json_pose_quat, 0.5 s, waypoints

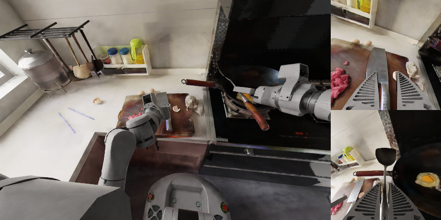R 509 -188 257, 75 41 -52, 22 -90 -38, 21. L 499 147 130, 79 -3 -61, 19 -94 28, 49. Base. Head 9 50. Camera 46 33 663, 63 15 -77, 13 -99 -9
{"right": {"position": [0.509, -0.188, 0.257], "rotation": [0.227, -0.872, -0.015, -0.434], "gripper": 0.021}, "left": {"position": [0.499, 0.147, 0.130], "rotation": [0.089, 0.886, 0.148, 0.430], "gripper": 0.049}, "base": [0.000, 0.000, 0.000], "head": [0.152, 0.881]}

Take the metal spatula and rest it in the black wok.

{"right": {"position": [0.548, -0.276, 0.235], "rotation": [0.105, -0.902, -0.053, -0.415], "gripper": 0.000}, "left": {"position": [0.502, 0.129, 0.116], "rotation": [-0.041, 0.908, 0.107, 0.403]}, "head": [0.152, 0.879]}
